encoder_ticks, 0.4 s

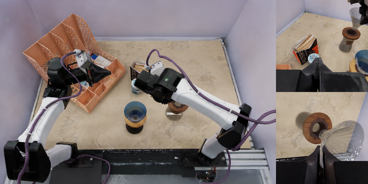R joints 57 91 94 -88 40 33, 217 -143 245, 57 -30 -77, 22 -84 49, 4. L joints -5 65 46 16 63 2, 299 127 296, 37 -93 -4, -93 -37 2, 0. Camera -165 6 966, 48 0 -88, 0 -100 0
2696,3079,3116,1043,2504,2423,4,1987,2789,2574,2227,2760,2072,0

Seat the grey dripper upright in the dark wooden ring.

2662,3073,3006,1186,2471,2375,0,1987,2789,2574,2227,2760,2072,0
